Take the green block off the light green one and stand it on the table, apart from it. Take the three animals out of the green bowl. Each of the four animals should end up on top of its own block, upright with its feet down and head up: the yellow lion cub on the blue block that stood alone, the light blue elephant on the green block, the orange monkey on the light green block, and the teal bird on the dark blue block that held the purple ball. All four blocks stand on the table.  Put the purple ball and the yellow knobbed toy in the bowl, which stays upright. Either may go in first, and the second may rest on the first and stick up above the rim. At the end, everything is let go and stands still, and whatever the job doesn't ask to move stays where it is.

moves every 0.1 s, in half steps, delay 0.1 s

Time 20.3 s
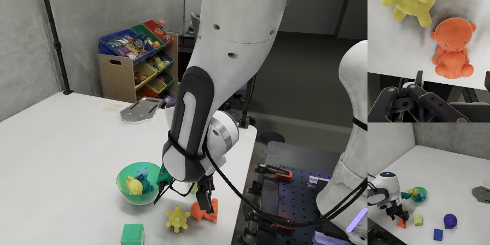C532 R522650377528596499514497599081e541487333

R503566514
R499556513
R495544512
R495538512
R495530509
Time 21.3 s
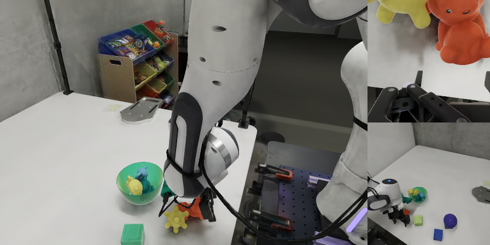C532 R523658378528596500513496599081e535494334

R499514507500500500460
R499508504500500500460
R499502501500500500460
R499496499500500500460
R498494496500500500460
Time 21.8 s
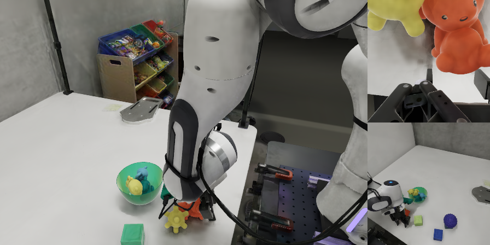C532 R523660379528596501513495599048e533496334

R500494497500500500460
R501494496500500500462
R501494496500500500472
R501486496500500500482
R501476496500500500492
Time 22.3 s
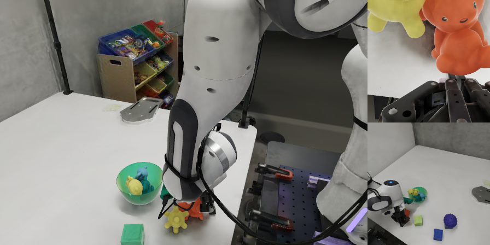C532 R523660379528596501513495599000e534495334

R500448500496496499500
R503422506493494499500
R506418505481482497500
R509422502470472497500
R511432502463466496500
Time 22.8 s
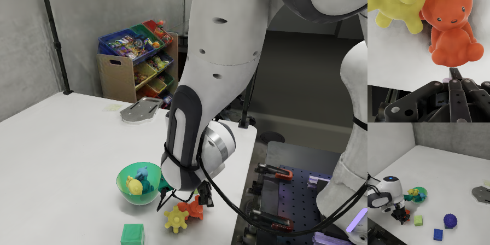C532 R521652380528596498506500600000e537490336

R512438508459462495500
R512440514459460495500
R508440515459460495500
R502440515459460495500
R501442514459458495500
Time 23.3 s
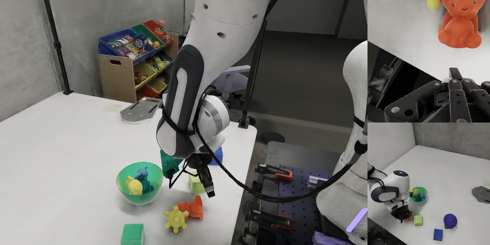C532 R521643382532593483482524595000e541483345

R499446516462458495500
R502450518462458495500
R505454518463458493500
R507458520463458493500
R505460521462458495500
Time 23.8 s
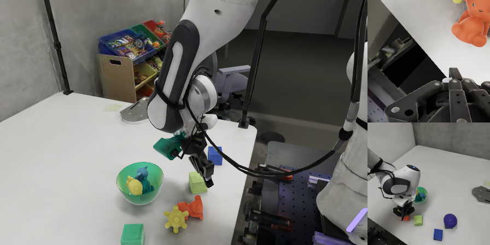C532 R520635384538587470459545579000e543481353

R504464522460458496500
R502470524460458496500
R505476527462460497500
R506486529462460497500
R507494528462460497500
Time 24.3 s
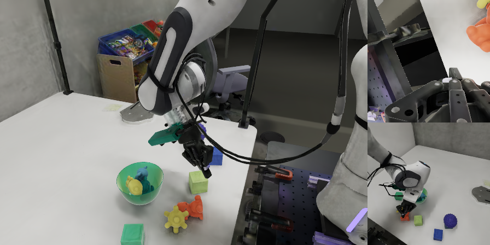C532 R519629387544580459441560554000e542483360

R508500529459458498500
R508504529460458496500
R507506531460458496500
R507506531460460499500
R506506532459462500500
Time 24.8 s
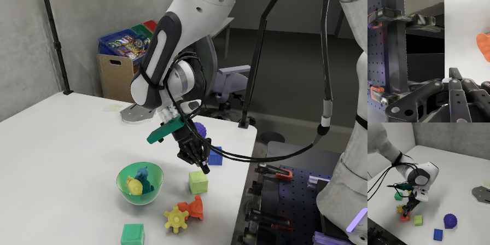C532 R518628389551571451428566521000e539489367

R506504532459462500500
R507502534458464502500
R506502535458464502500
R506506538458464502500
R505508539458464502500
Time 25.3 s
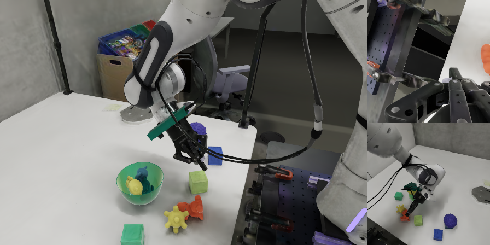C532 R517628393557561445422561488000e535497374

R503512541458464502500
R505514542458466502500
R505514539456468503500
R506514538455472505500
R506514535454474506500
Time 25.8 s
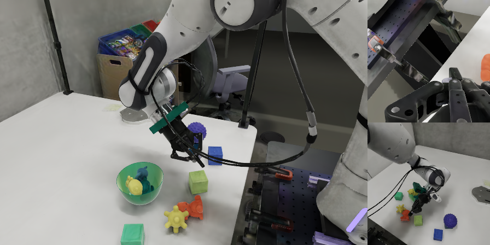C532 R515629397563550440422547458000e533508383

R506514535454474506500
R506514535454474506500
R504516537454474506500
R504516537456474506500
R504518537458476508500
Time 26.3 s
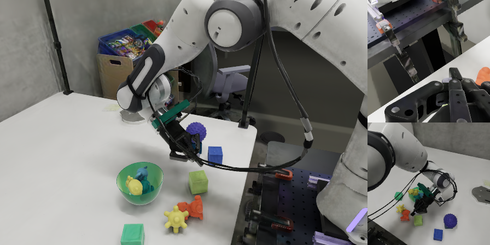C532 R515630400566538435426522437000e533520391

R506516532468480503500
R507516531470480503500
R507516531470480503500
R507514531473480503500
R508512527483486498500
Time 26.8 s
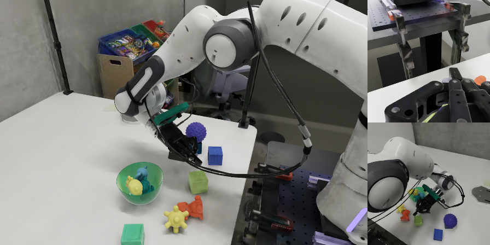C532 R514631403569529434431500427000e533532395

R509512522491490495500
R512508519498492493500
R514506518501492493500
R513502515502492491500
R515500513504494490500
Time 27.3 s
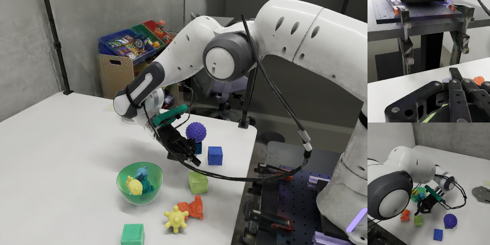C532 R513633404571527435433496426000e533538396

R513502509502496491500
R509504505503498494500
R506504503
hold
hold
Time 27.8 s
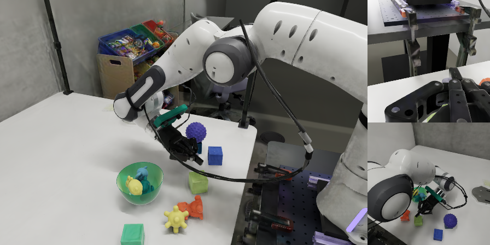C532 R515633406573525437435498424000e534540397

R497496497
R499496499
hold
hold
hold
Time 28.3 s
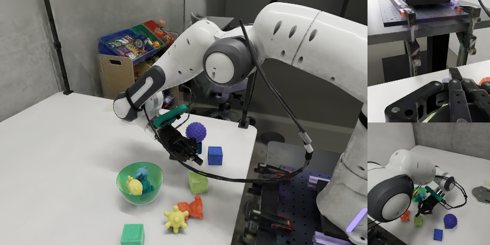C532 R515633406573525437435499424000e533540396

R475490488510506509540
R449484478521510519540
R432478470531516528540
R427468461535518532540
R432462456537520534540
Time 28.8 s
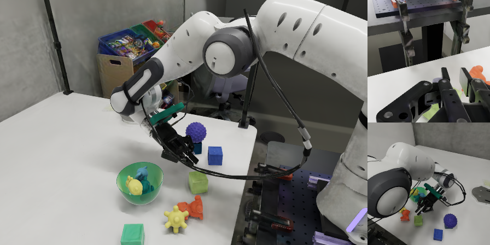C532 R506633405567541438431501427031e533531395

R438462452537520534540
R447466451536522535531
R454470453536522535522
R454472453537524534512
R451470455537524534500
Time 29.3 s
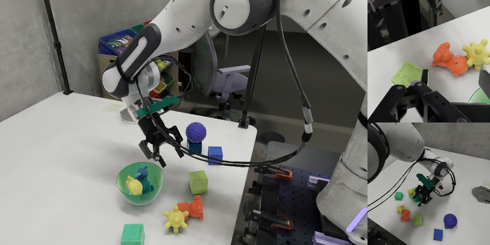C532 R491629399549567444424501435072e535508387

R446468456537522534500
R440466456537522534500
R441466457538522535500
R446468461537522534500
R470474473527518524500
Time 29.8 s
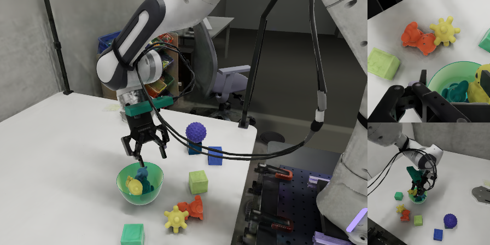C532 R477624393529585456418499443072e539493378

R479478478524516524500
R481482488524516524500
R483486492524516524500
R487486491521514522500
R492484490516512518500
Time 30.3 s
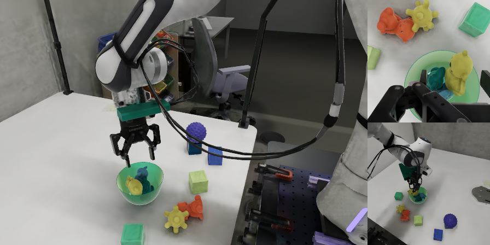C532 R468621389512595470414495449072e544484370

R495486493513512515500
R497486497513510512500
R496488499512510511500
R496488499512510511500
R496490499510510512500
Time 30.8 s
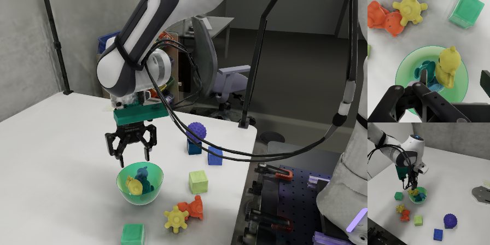C532 R465620387505597476412493452072e546481366

R503492500508508510500
R509492502506506508500
R512492505504504504500
R513492506503504503500
R512494505
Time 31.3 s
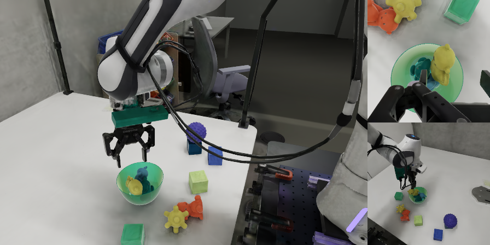C532 R463619386502598479412492454072e546480364

R512494505
R510496504
R507496501
R504498498
hold
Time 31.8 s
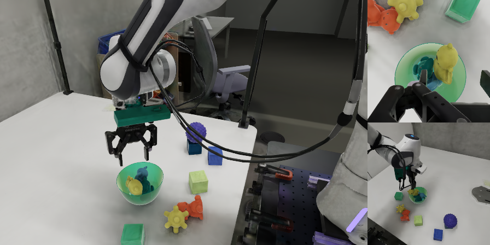C532 R465619387501598480411491455072e547479364

hold
hold
hold
hold
hold
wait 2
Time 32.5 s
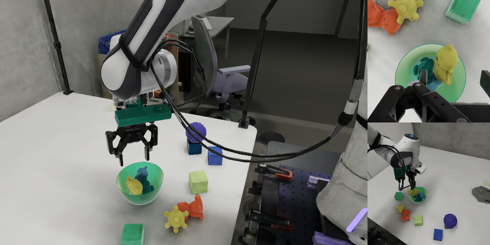C532 R465619387500598480411491455072e548478363

hold
R494532500500498500500
R491560498501496499500
R489576498
R487588491
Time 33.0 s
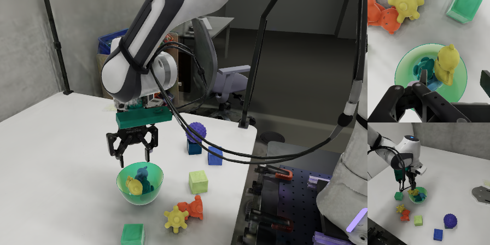C532 R465623387501598481412492454072e546480363

R485590487
R484580485
R482568487
R483552489
R483540492
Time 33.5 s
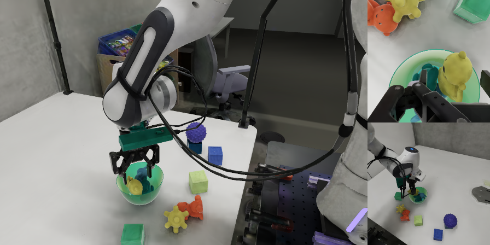C532 R466636385502598481412493453072e539487364

R484528494
R484522494
R486516495
R486512495
R486510495
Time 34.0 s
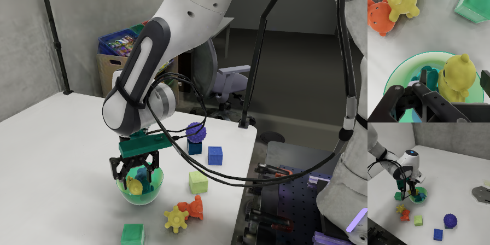C532 R465639385502598482412493453072e537489364

R486508495
R489508498
R493506499
R497504500500500500460
R499500501500498500460
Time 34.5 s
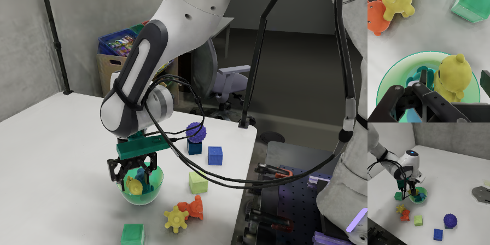C532 R464640384501598481412492453070e537490365

R500498500500498500460
R503498500500498500460
R503498500500498500460
R503498500500500500461
R503498500500500500467
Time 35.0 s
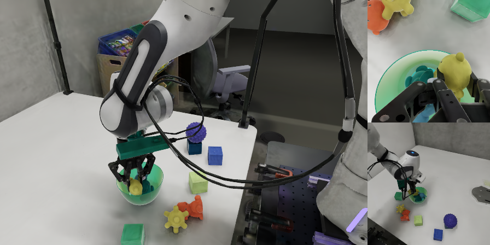C532 R463640384501598481412492453032e537491365

R503498500501500499467
R501482499501500499467
R497464497
R493442496
R493424493
R514396505497496494490
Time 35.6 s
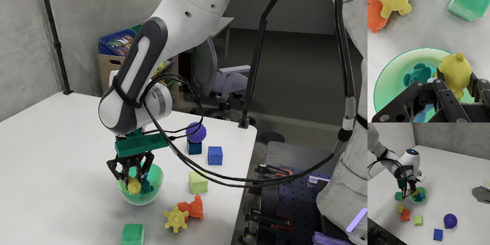C532 R461636384499598480413490452032e539488365

R538378521497494492490
R563386538495492490490
R580404549494490489490
R594424551494488489490
R578452536495492490490
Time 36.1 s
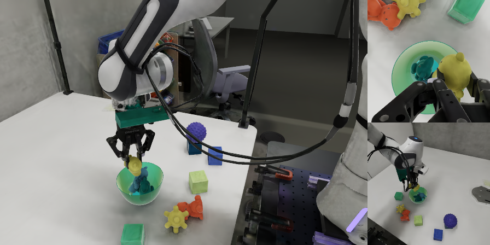C532 R466619390503597477415490449032e546480366

R581468536495488490490
R582476537492484488490
R593478547491480486490
R574480538492486488490
R577482543492486490490
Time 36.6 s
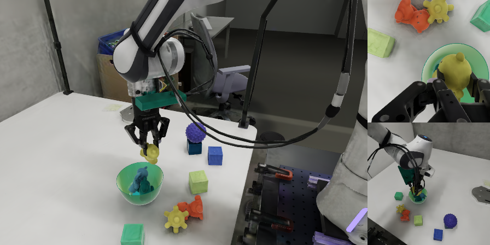C532 R477616398509596473418491443032e551477369

R578484545491484489490
R587484550490482488490
R570484539494486489490
R571484544494486489490
R573484545494484489490
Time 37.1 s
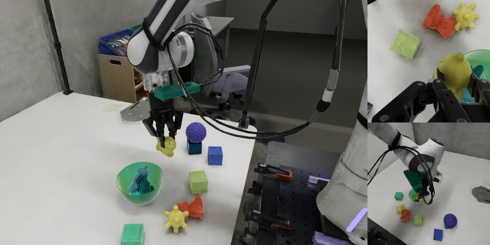C532 R490616407516593468423491437032e553477374

R582484553492482488490
R563484544492486490490
R564488548492488490490
R569492552494486489490
R579496559492484488490
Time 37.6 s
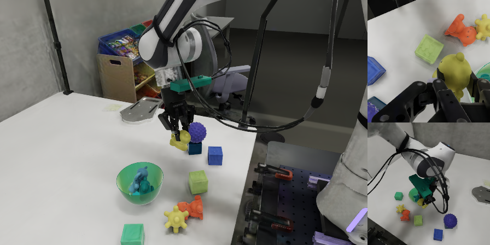C532 R502615415522591465428490431032e555477377

R560498547494488489490e505508527
R560508550494488489490e500514530
R562516551494486489490
R570524556492484488490
R553520543494488489490
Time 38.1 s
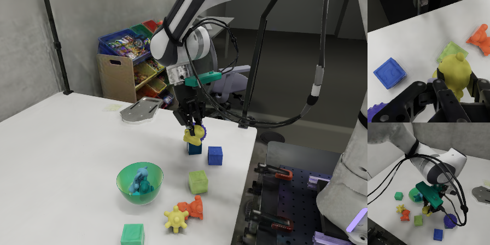C532 R514617424528589463433490426032e556479382

R556524546492488488490
R559528551491486486490
R563530555491484486490
R555526550492486488490
R549524545495488487490
